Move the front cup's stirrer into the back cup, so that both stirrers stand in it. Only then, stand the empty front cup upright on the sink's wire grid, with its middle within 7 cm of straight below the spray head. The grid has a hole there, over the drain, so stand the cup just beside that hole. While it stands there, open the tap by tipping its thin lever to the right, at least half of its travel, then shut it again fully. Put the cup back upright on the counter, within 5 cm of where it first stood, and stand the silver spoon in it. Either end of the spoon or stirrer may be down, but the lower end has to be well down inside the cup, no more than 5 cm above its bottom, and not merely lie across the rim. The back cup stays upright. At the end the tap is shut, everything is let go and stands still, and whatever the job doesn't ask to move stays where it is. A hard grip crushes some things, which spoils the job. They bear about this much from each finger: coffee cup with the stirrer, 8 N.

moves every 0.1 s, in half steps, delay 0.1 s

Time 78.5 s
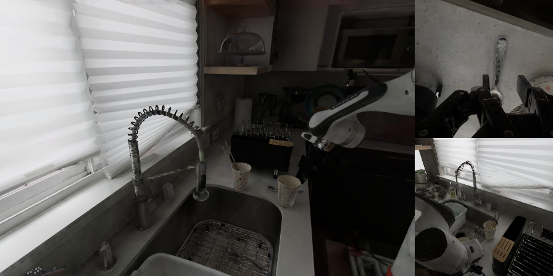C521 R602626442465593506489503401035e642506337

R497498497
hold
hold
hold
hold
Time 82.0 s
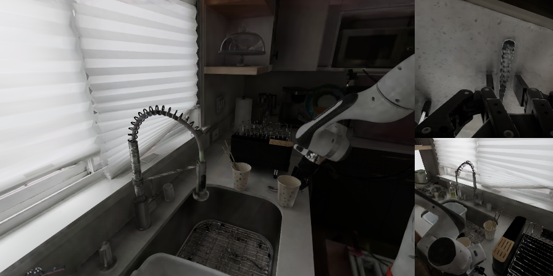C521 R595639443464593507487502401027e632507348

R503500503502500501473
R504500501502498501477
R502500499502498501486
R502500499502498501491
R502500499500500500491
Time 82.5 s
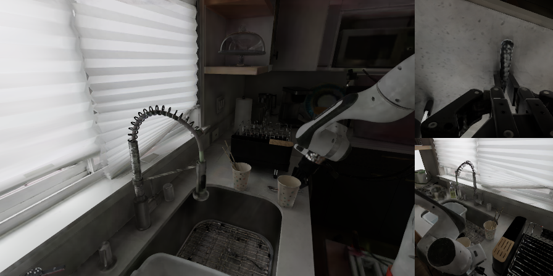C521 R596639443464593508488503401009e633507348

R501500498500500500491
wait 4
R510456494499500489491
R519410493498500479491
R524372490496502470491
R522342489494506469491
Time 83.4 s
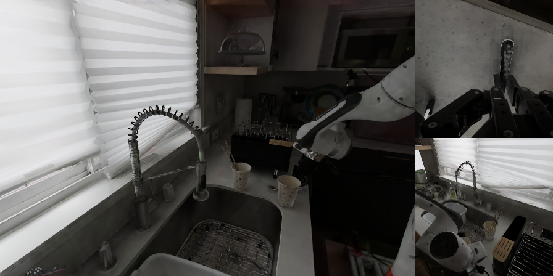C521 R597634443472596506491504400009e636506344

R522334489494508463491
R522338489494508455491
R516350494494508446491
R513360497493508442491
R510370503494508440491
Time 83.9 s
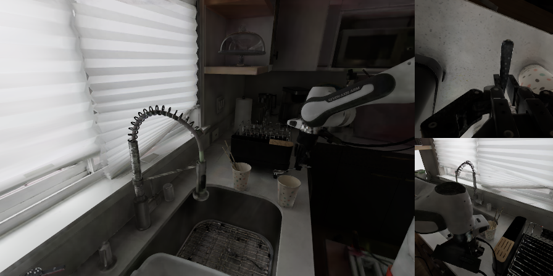C521 R598606441496600503493503400009e641506333

R510376507492510438491
R509392505494510438491
R505406504494510438491
R500426494495510436491
R494438484495510436491
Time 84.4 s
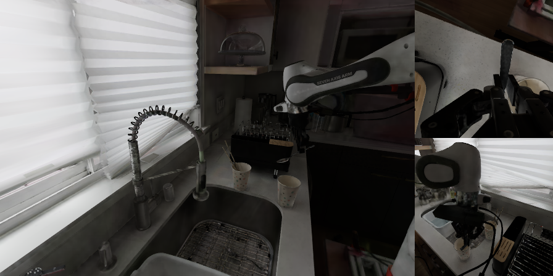C521 R597586438528596499494501400009e635506334

R488454470495510436491
R484466460497510437491
R485476456498510439491
R488482459501510446491
R490486468503508453491
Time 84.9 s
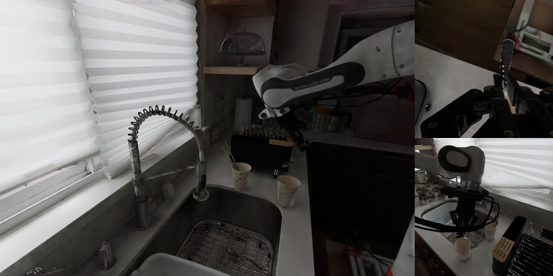C521 R594582428559581494493497400009e626506340

R498484485505508466491
R499484489506508471491
R501482490505508474491
R501480490505508474491
R499482489507508475491
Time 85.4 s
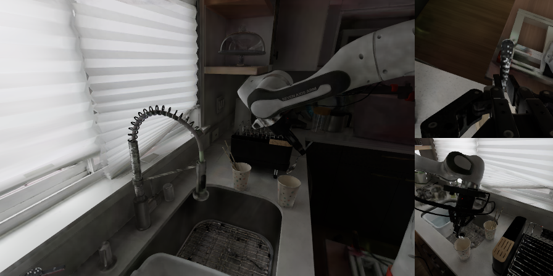C521 R592583423569572492492496400009e621507344

R496482491507506475491
R496482491507506475491
R496482493506506477491
R499482498509506482491
R501482504508506486491
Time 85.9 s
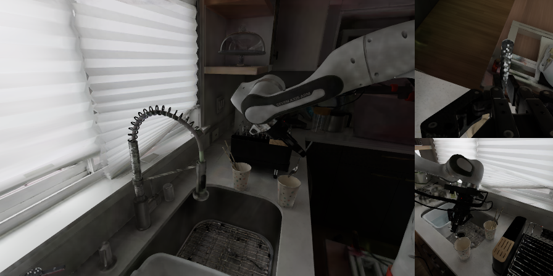C521 R591583419575565491492495400009e619507345

R502482507510506488491
R504480507510506488491
R504480509510506488491
R502480509509506490491
R500486506508504492491
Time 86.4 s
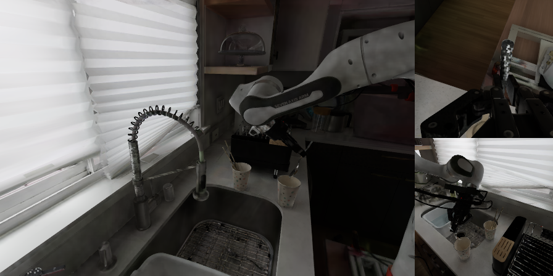C521 R592582420577563491491497400009e618508346

R498492506505504495491
R501496502
hold
hold
hold
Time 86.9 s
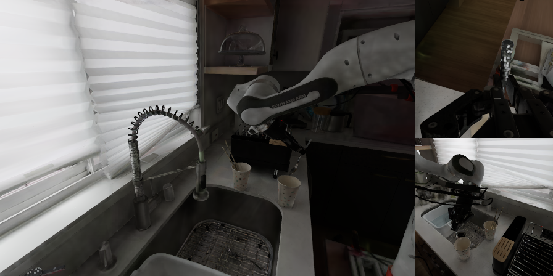C521 R591581420579561492489500401009e616508347

hold
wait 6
R496530499
R492560500
R490574499
R490594499
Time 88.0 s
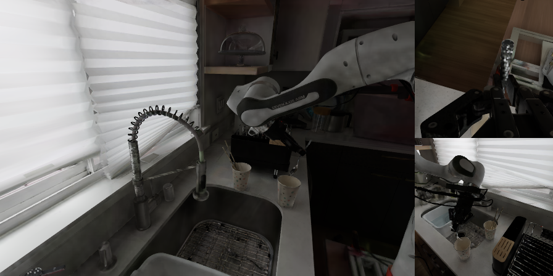C521 R591584421579561492490500401009e615508348

R490604497
R491596495
R493590494
R494580492
R496572493
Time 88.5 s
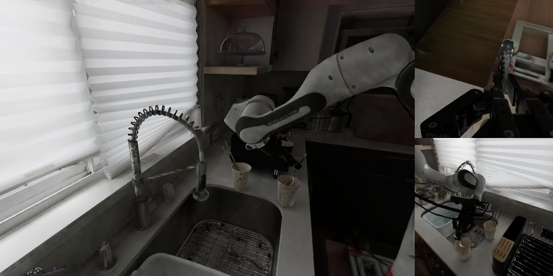C521 R590599422580560492491500400009e612510351

R496564493
R498548491
R498542491
R498538491
R498536491
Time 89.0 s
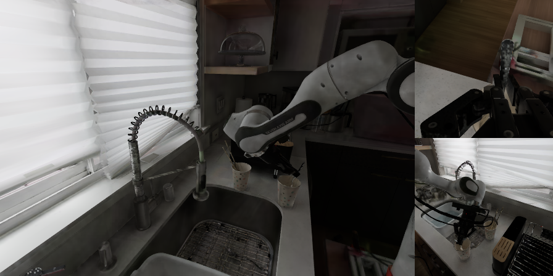C521 R589606422580560493491500400009e610511353

R500536492
R500536494
R500538494
R500536494
R500530492
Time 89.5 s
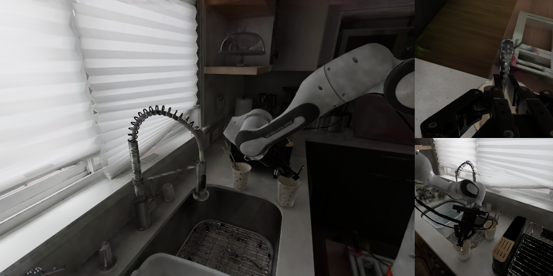C521 R589610422580560493491500400009e609512354

R498522491
R498518491
R498516491
R498516491
R500514494
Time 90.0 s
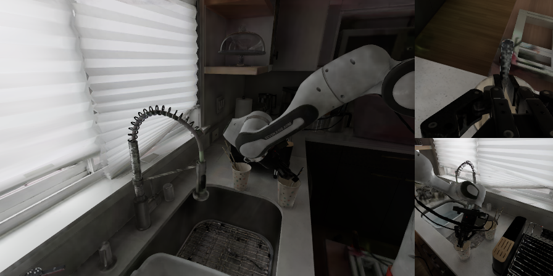C521 R589612421579561492490500400009e609512355

R503508497
R502504499
hold
hold
hold
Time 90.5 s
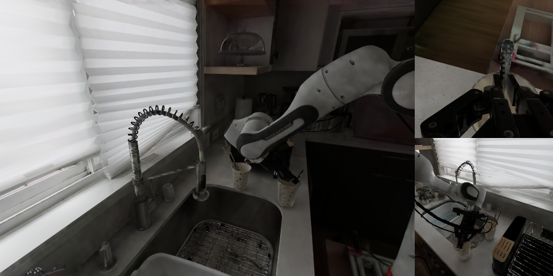C521 R589613421578561491489500401009e609512355

hold
hold
hold
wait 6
R501498498500500500514
R501498498500500500511
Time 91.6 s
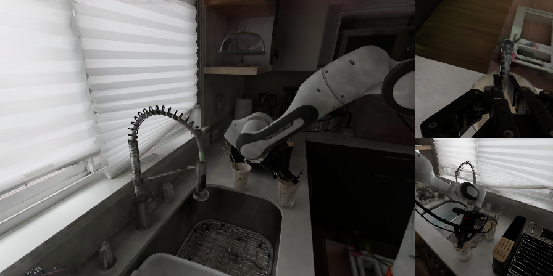C521 R589613421578562491489500401009e609512355

R501498498500500500510
hold
hold
hold
hold
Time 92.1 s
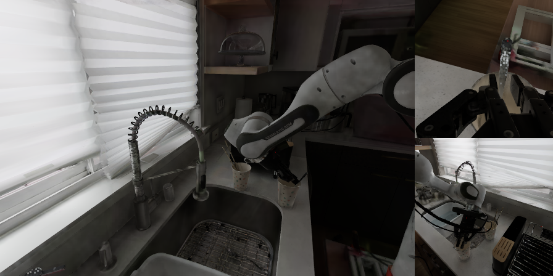C521 R589613421578562492489500401019e609512354

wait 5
R485482502
R468462503
R453438505
R440420508
R433400510498500499540
R430388514496498499540
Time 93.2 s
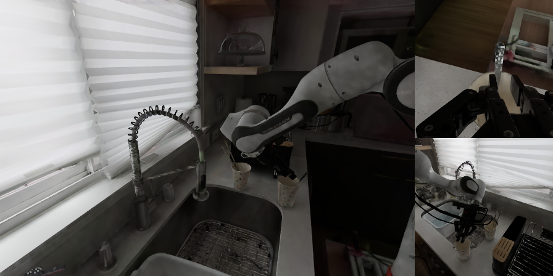C521 R583603420578562492489502401023e609511353

R446418514494498498540
R463452513494498500540
R478484512492498498540
R489500511492498498535
R491504510492498498526
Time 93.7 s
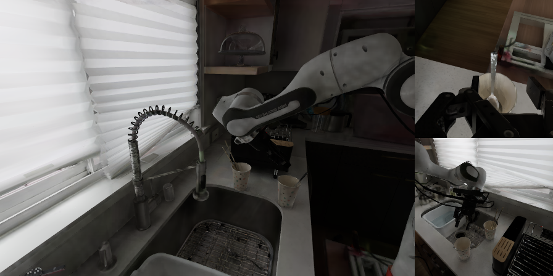C521 R578592421578563493489503401066e608512353

R490504512492498498518
R491504510494500498509
R492502508
R494500507
R497498503
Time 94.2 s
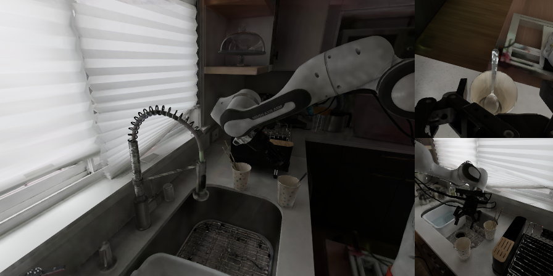C521 R576593422579561492489500401084e606513355

R500498500
hold
R503498497
R503500497
R503500497
R503500497
R503500497
R503498497
R503498497
R505498497
R505500497
R505500497
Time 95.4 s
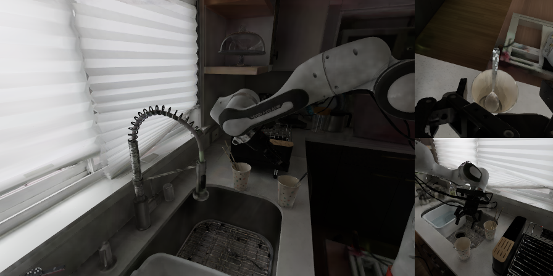C521 R576593422578562491489500401084e605513355

R503502497
hold
hold
hold
hold
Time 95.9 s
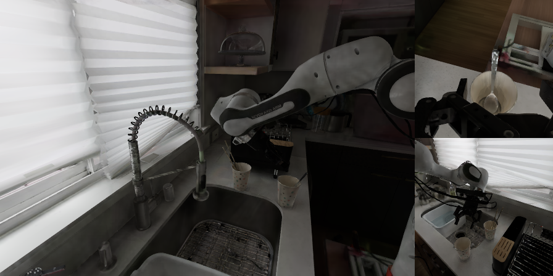C521 R577593422578561491489500401084e606513355

hold
hold
hold
hold
hold
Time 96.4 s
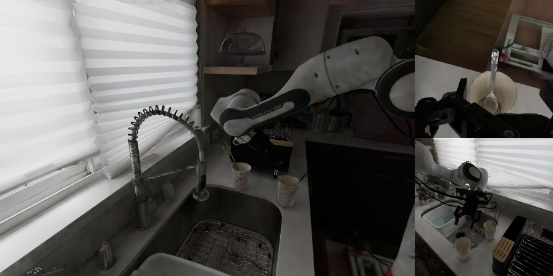C521 R577593422578561491489500401084e606513355

hold
hold
hold
hold
hold
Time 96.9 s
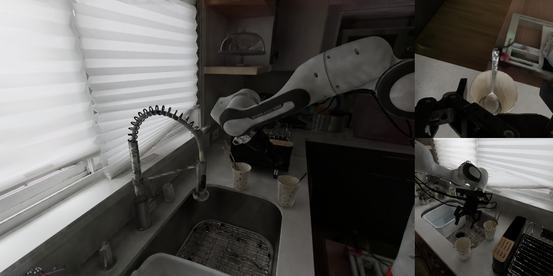C521 R577593422578562491489500401084e606513355

hold
hold
hold
hold
hold
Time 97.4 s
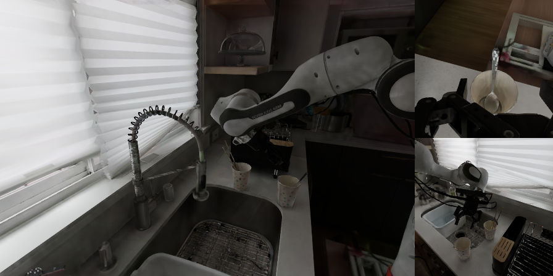C521 R577593422578562491489500401084e606513355

done
